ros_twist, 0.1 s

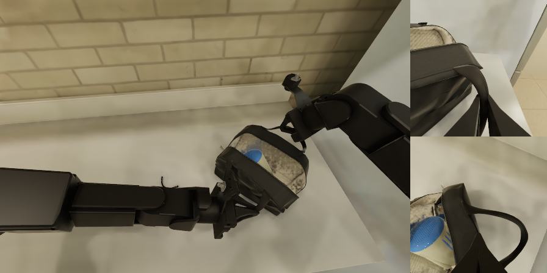R 651 -316 204, 44 26 -86, 49 -87 -1, 0. L 467 -210 129, -1 -96 -26, -99 -2 12, 8. Base. Camera 340 -91 569, 63 -4 -78, -5 -100 0

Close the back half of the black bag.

right_twist: {linear: {x: 0.046, y: -0.064, z: -0.031}, angular: {x: 0.08, y: -0.25, z: 0.49}}
right_gripper: {position: 0.000}
left_twist: {linear: {x: 0.000, y: 0.000, z: 0.000}, angular: {x: 0.00, y: 0.00, z: 0.00}}
left_gripper: {position: 0.000}
cmd_vel: {linear: {x: 0.000, y: 0.000}, angular: {z: 0.00}}
